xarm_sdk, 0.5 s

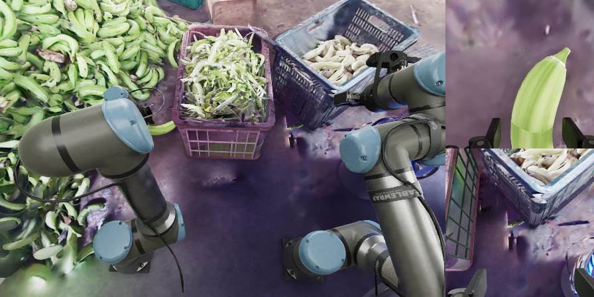R 368 -367 433, 49 2 -87, 0 -100 -2, 88. L 507 325 27, 20 -12 -97, 98 -5 21, 63. Camera -120 -5 1027, 48 0 -88, 4 -100 2
right.set_servo_cartesian([368.4, -366.6, 433.2, -178.7, -29.2, -0.9])
right.set_gripper_position(850)
left.set_servo_cartesian([507.1, 324.9, 27.5, 167.8, 6.3, 85.5])
left.set_gripper_position(616)

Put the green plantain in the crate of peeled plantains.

left.set_servo_cartesian([506.5, 324.5, 26.9, 168.0, 6.6, 85.5])
left.set_gripper_position(24)
